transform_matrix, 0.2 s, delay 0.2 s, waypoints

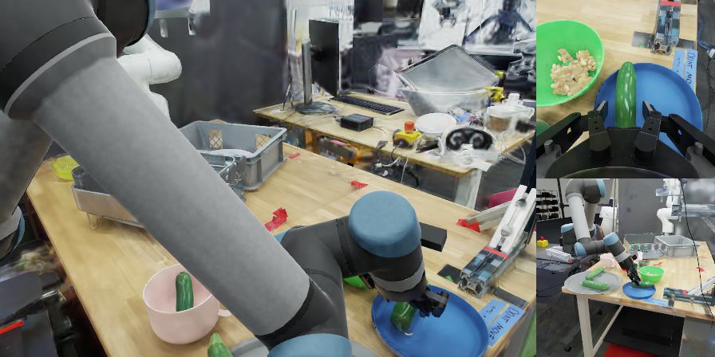R 651 -306 46, 51 13 -85, 23 -97 -1, 54. Camera 180 -547 521, 55 72 -42, 77 -63 -5
matrix: 0.827 0.227 0.514 0.651 0.189 -0.974 0.126 -0.306 0.529 -0.007 -0.849 0.046; gripper: 0.054

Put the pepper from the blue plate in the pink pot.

matrix: 0.828 0.213 0.519 0.652 0.180 -0.977 0.115 -0.306 0.532 -0.002 -0.847 0.026
